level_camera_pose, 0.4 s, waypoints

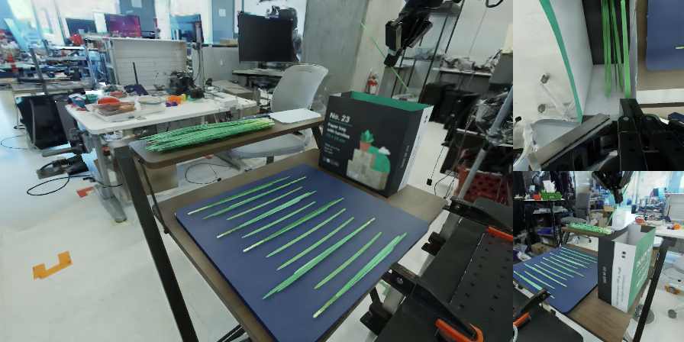R 315 32 643, -8 94 33, -84 11 -53, 5. Camera 361, 2 46 89, 100 -4 0
R579508411492594533416511447005

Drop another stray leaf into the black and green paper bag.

R582518419490593536416511447000
